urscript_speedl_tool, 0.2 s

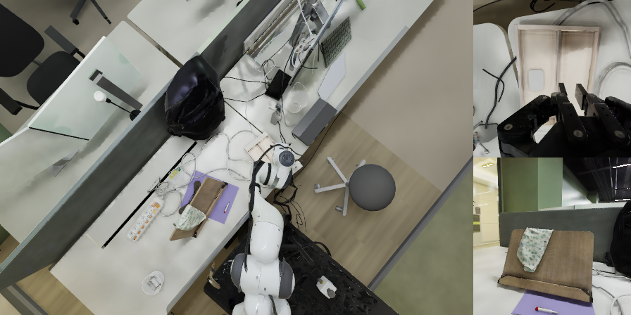R 221 1150 52, 4 100 0, -79 3 -62, 22. Camera 1295, 0 100 7, 100 0 0

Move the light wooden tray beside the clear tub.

speedl(in_tool([-0.006, -0.028, 0.007, 0.01, 0.01, 0.01]), a=5)
rq_move(190)
